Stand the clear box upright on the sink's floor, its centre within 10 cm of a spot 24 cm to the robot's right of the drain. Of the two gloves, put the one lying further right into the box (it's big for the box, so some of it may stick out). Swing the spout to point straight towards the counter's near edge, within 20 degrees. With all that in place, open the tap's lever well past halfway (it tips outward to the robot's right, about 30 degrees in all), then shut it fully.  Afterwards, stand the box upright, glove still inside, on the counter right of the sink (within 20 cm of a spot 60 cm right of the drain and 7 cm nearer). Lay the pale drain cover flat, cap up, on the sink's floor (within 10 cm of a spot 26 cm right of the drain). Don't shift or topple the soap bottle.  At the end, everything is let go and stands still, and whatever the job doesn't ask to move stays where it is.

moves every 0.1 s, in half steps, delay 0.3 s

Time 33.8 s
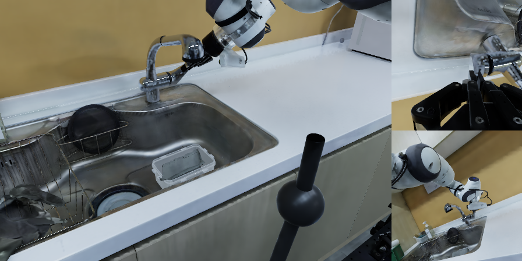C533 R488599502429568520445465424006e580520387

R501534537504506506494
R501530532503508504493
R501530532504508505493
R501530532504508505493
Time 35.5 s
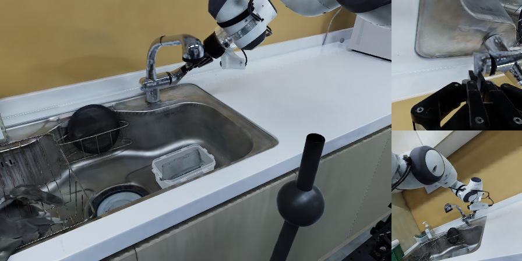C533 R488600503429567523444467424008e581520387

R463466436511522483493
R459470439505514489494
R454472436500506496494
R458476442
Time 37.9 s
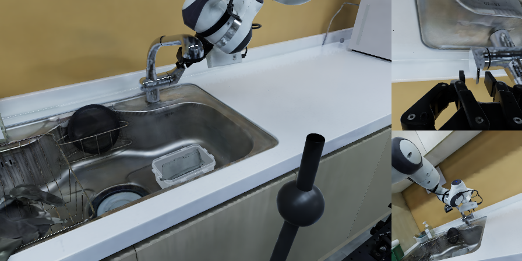C533 R488593498446571544427486434036e573507376

R604564346476508472500
R608586337472512468500
R611592337473514466500
R604592342473514468500
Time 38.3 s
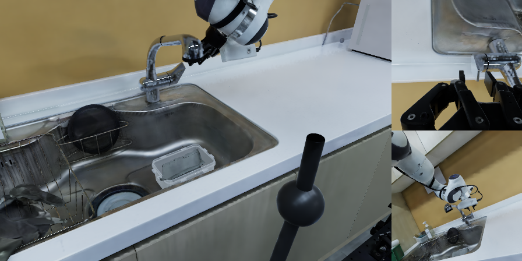C533 R499591490451576542425488435036e577498369

R596590347475514469500
R564596362480514474500
R535602374482512477500
R494614393486512484495
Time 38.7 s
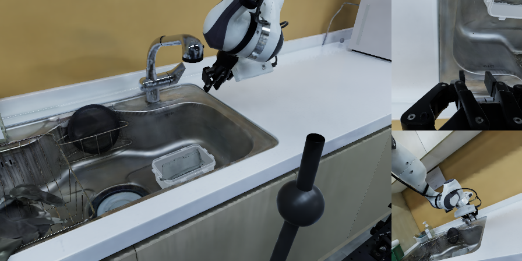C533 R512606472467588534421494440036e575492361

R464626412489510487495
R456632441492508489500
R458634467495506493500
R471608494497506496500
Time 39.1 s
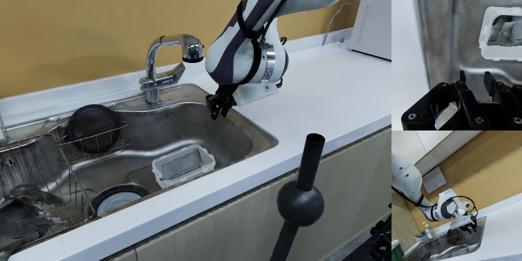C533 R515624454480594527417498444031e569494358

R483582511
R492548516
R493522510
R495508504
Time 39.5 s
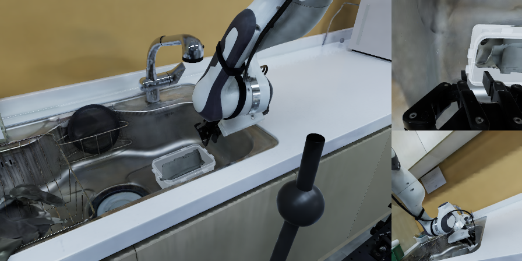C533 R510640449484595526417500445031e561500361

hold
hold
R502502496
R500502496
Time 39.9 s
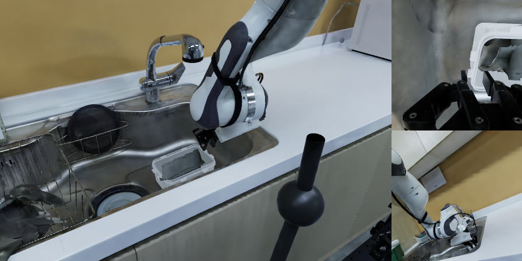C533 R508644451484595526416501445031e558504364

R500502496
R498502495
R500502496
R500502496
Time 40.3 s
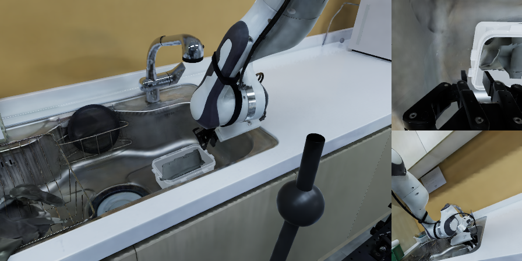C533 R509644451484595526415500447031e558504365

hold
hold
hold
R499512502
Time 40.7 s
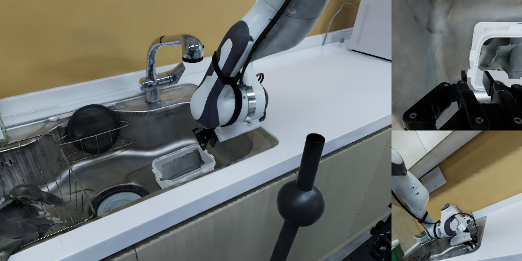C533 R508644451483595526415500447031e559505365

R497522505
R492536512
R487546520
R485548526
R484548528501500498500
R485532524
R488518519
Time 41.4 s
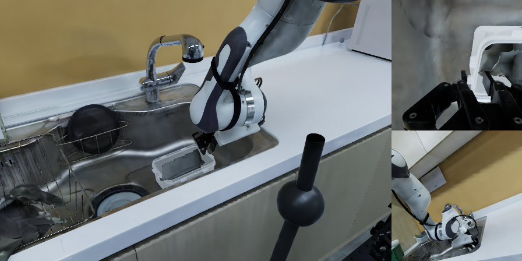C533 R508650451484596524415499447031e557508367

R490510511503500499485
R491510504503500499485
R493512501501500498472
R496514500501500498482
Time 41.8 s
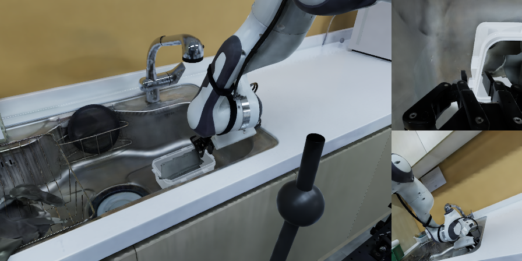C533 R507653453484596524415499447030e556511369

R497514501501500498484
R499514502501500498491
R503500499501500498494
R506486496501500498494
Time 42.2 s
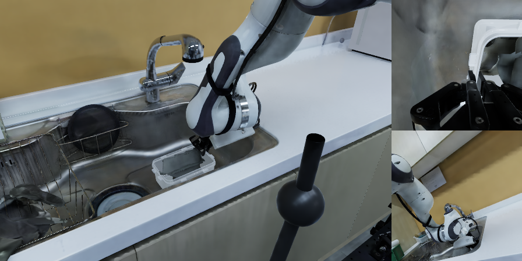C533 R505652453484596525415499447008e556511369

R515450492501500498494
R525414486
R543368477
R558330467
R568308454
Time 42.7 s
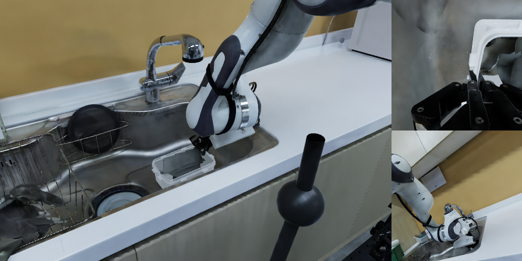C533 R506651454484595525415500447006e557508367

R575302446
R581308443
R585318445
R595338463
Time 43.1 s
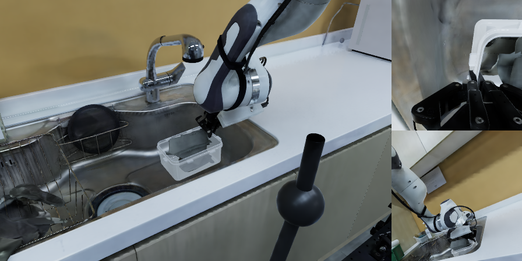C533 R512632454485595526415501447006e563498360

R606354482
R621382510
R632402532
R639436549
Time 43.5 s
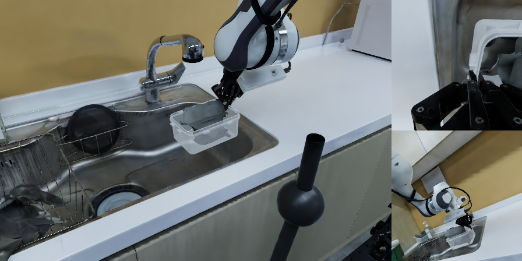C533 R523607452485596526415501447006e576485348

R639460562
R632480572500494504494
R627492581499494506494
R622502590500494504494
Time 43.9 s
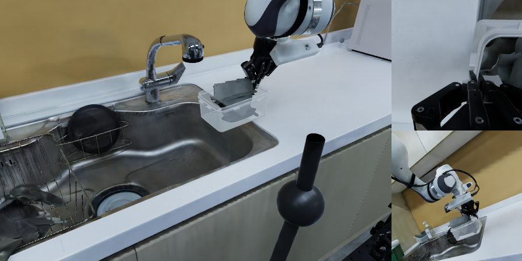C533 R548594460487596526414502449006e586481343

R623508597500494504494
R616512598500494504494
R612514598502494505494
R576518580502494505494
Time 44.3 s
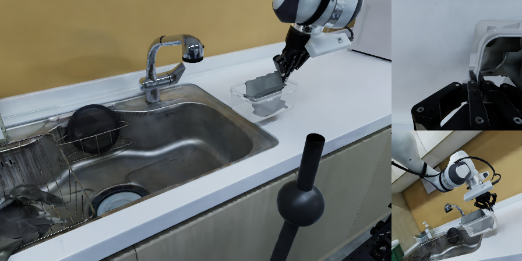C533 R568595469487596525414502449006e589482347

R541522559502494505494
R510526541502494505494
R495528531504494506494
R491524527504494506494
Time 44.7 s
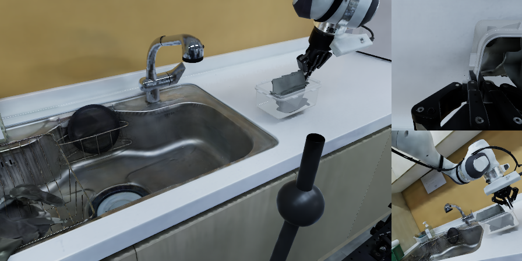C533 R588599481487596524414502449006e590487358

R494522524505496507494
R495512522506496505495
R495508518504496505495
R494508515505496503521
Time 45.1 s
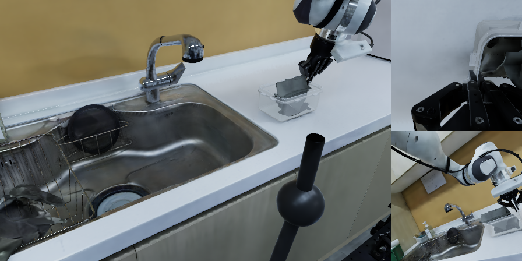C533 R589604483487596523414501449006e589490362

R494510515505496503521
R494508515505496503519
R494502515505496503510
R494496512505496503500
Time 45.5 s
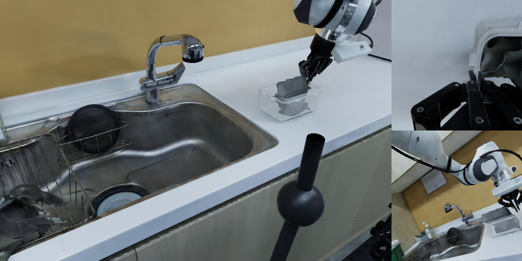C533 R589605484486596523414500448016e589490363

R495492509
R497494505
R499496502
hold
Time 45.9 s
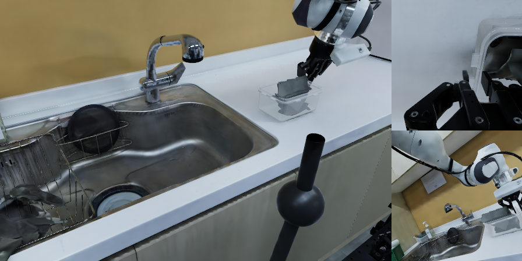C533 R588606485485596524415500447026e589491364

hold
hold
hold
hold
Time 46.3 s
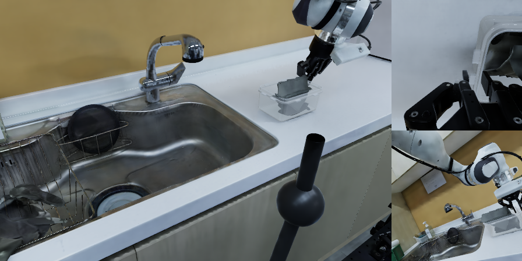C533 R588605486485596525415500447026e589491364

R501484494
R504470488
R508436480
R515404467
R507374443
R497356422494502499500
R457384395490504497508
R423420375487504495508
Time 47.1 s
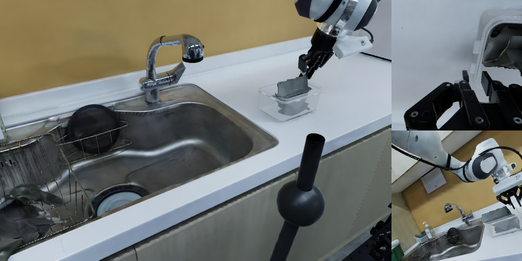C533 R589598487484595527416501446026e590489360

R390464360483504494515
R374494356482504491509
R370508359481504488516
R374510361483504489510
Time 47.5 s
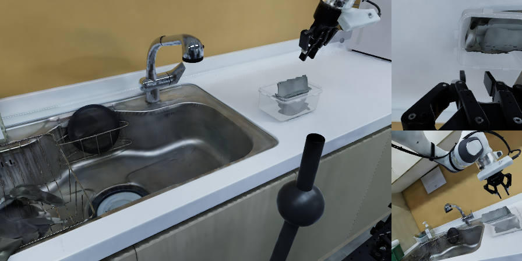C533 R579579476484596525416500446037e593481347

R378512365483504489515
R385514369486506488508
R387524374488506489511
R389532378489506487505
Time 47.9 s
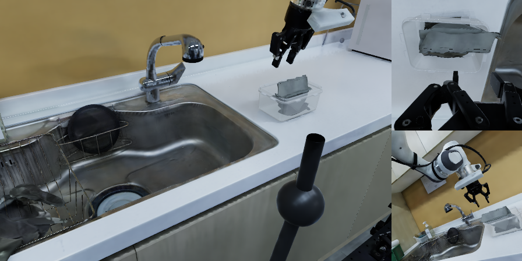C533 R559580461487597518417499445055e592478339

R389540383490506488509
R392544386490506488505
R391546392492506489510
R390548399493506487505
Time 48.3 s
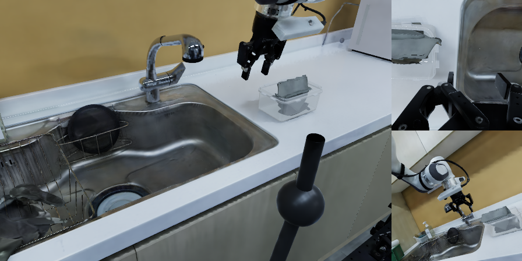C533 R537584445489599512417498445067e590477334

R389554405493506487509
R386556410493506487505
R385564423495506488509
R381568439497506487505
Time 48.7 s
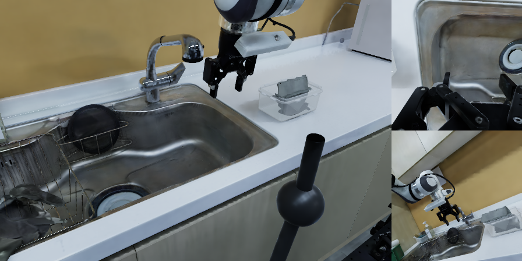C533 R516590428491599507417497445078e586478334

R381580459499506488500
R379592474498506490500
R380608492498506490500
R379620508498504490500
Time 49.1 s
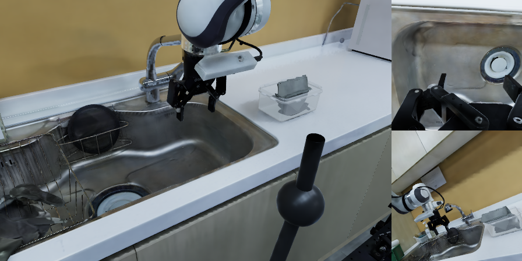C533 R497599413494600503417497445088e578481337

R378630518501504489500
R376634522503504490500
R374636523502506492500
R372636522502504492500
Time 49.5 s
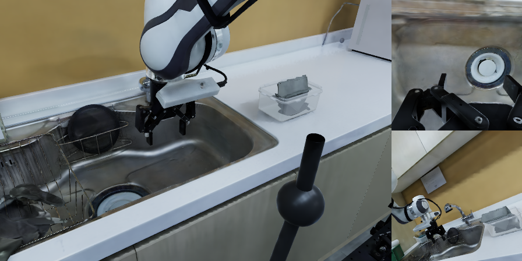C533 R477616408496600499416496445088e562491346

R380638524502504492500
R388640526503504490500
R410644526505504491500
R430646527505504489500
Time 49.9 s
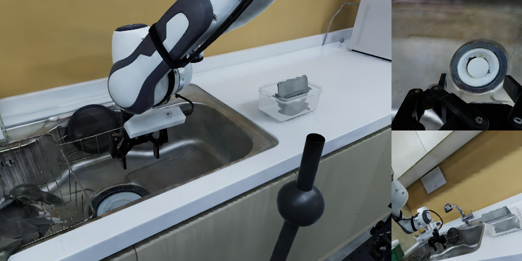C533 R461632408497600497416496446088e549505354

R452648527505504489500
R468648528505504489500
R480630526507504490500
R488610523509502491500
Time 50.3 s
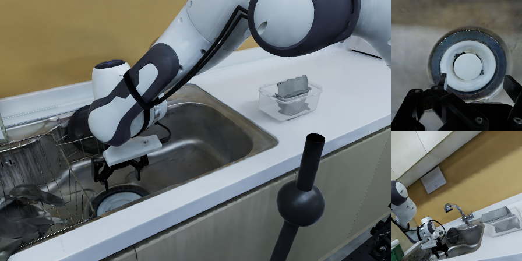C533 R448653409497600496416495446088e537524359

R492582520509502491500
R493560519510502494500
R494536517510502494500
R497520514510502494500
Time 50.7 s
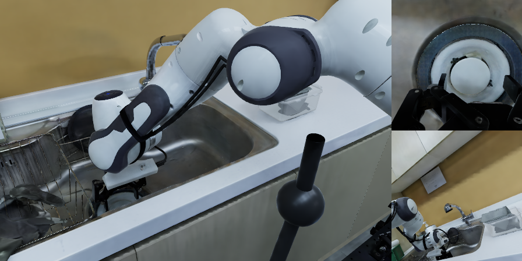C533 R445672411498600495416495446088e533541362

R501510512510502494500
R502506510509502491500
R504506509509500491500
R505508507509500491500
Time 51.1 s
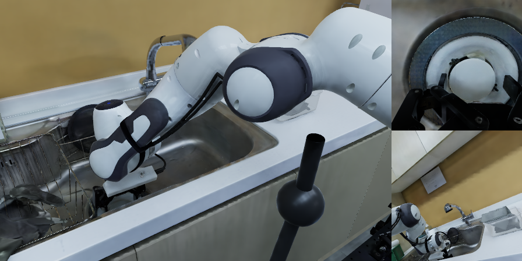C533 R444677412497600495415495447088e532548362

R509508505506502492500
R508506502504502493500
R508502502
R505498503
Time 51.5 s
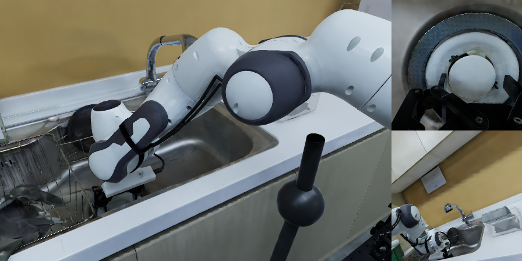C533 R443677412499600498415498447088e531549362

R504498502
hold
hold
hold
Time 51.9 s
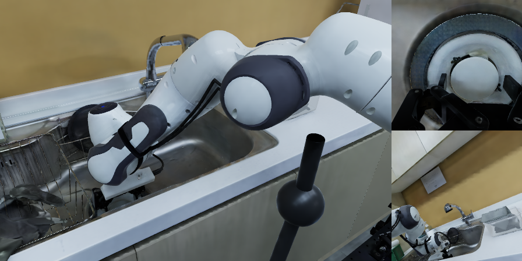C533 R444678413501600499415500447088e531549361

hold
R499506497
R499512497
R499518497
R498522499501500503500
R496522498
R496524500
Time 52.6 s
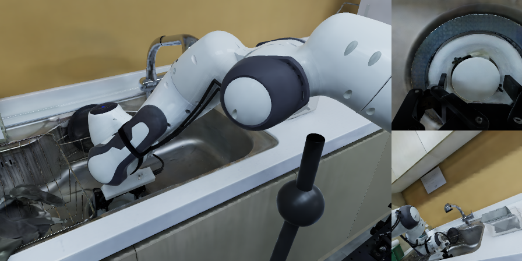C533 R445679413502600499415501447088e531550361

R496524498
R496524498
R498524499501500503460
R498524499501500503460
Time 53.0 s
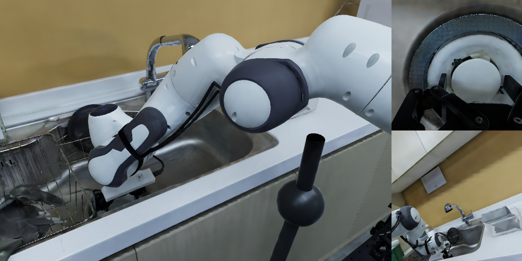C533 R444679413501600499415501447088e531551361

R501524498501500503460
R502524496501500503460
R504510497501500503460
R504494497501500503460
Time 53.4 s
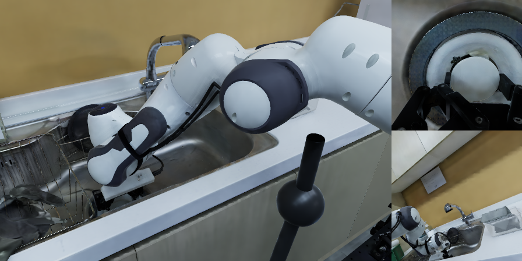C533 R444679413501600499415501447074e531551361

R503466499501500503460
R502438501
R515420510
R533410515501500498490
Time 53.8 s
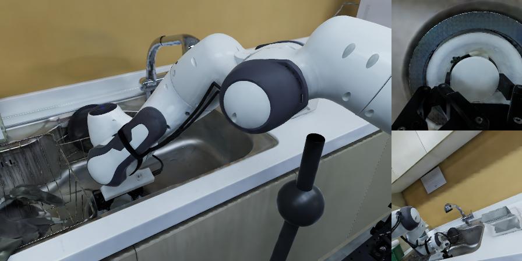C533 R444679413501600499415501447073e531550361

R563420535505500494490
R592434556508500488490
R617450565507500486490
R627464559506500485490
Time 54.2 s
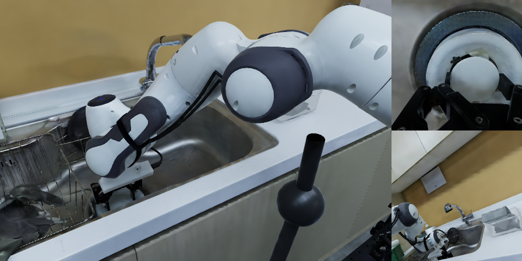C533 R444672414501600500415501447073e531545361

R624474548505498487490
R617476540503496490490
R607482532500494496490
R599484531497494501490
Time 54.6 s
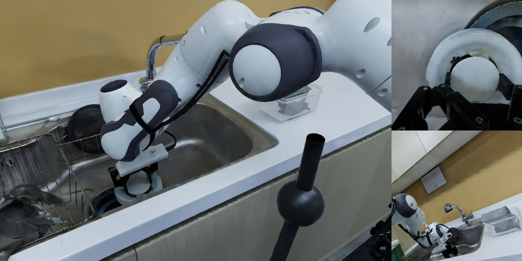C533 R460666428509599506414511450073e535537364

R595488529496492503490
R595490529497492505490
R578494520496492507490
R561500509495492509490
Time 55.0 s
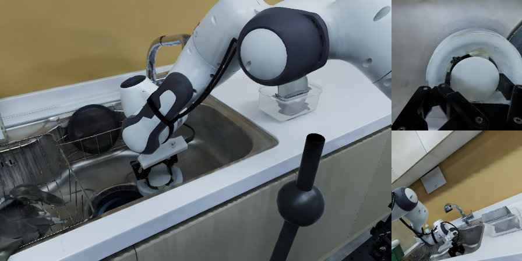C533 R474666436513599506414514450073e539533367

R538504497495494511490
R520508488494494512490
R512506481495494511490
R511504479494494508490
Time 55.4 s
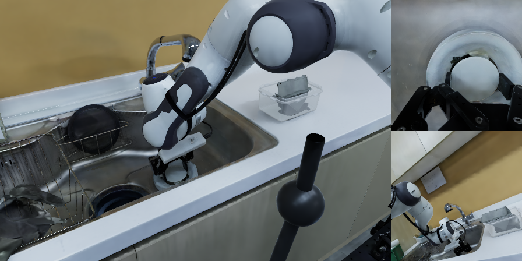C533 R484668442511599506414512450073e543531370

R511504479495496506515
R511504479495496504515
R511504479495496504515
R508502480495496504509
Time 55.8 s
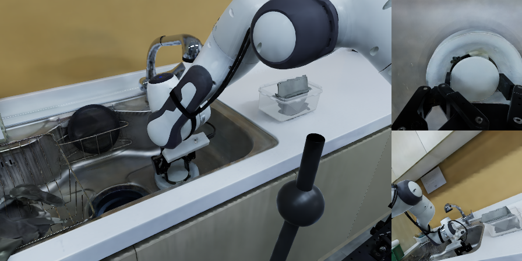C533 R484668442509599505415510449073e544531372

R504498484497496505500
R504496484495498504500
R502496487
R500496491
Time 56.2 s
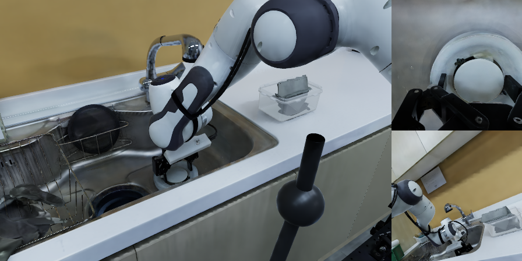C533 R485669441508600505415510448088e545530372

R499496497
R497496501
R498496504
R497498505
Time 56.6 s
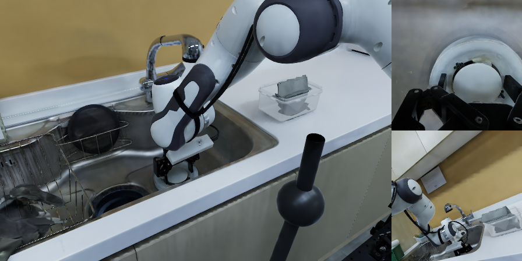C533 R486669439507600503415507447088e546529372

R497498505
R498500504
R498500504
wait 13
R498490499502500496500
R496478498505500494500
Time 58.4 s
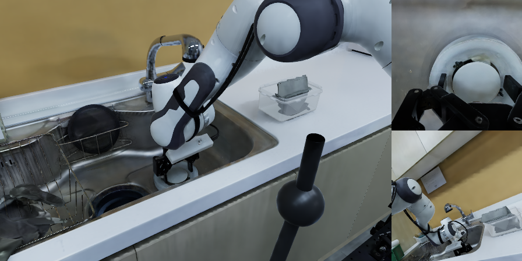C533 R485668439506600503415507447088e546528371

R485454486507500490500
R478434473506500488500
R466412453506502488500
R459398441505502489500
R461396435505502491500
R469398433503502490500
